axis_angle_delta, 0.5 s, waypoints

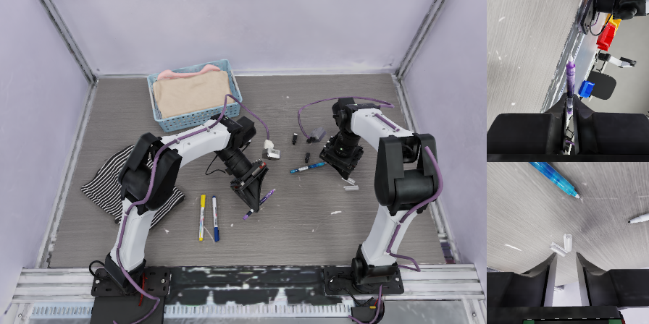R 312 -306 47, -2 0 -100, 81 -59 -1, 32. L 177 -28 114, -61 -61 -50, -35 -36 86, 8. Camera -159 -9 949, 49 1 -87, 0 -100 -2

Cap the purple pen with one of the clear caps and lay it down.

right position: -0.1 -0.4 -3.7; rotation: -0.28 -0.95 0.10 0.4; gripper: 3.3
left position: -2.3 -0.2 -1.4; rotation: 0.88 -0.21 0.42 18.1; gripper: 0.0
